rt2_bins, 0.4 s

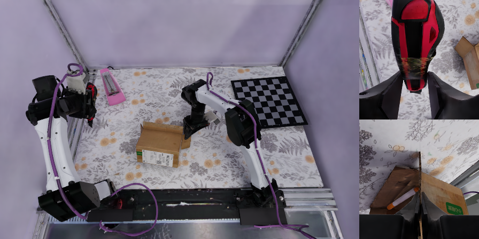R 266 -13 71, -40 9 -91, -84 -42 33, 3. L 283 361 282, 69 -18 -70, -24 -97 1, 33. Camera -169 14 958, 51 1 -86, 0 -100 -1

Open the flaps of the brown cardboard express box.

0 133 129 126 129 132 127 255 128 128 128 128 128 128 187
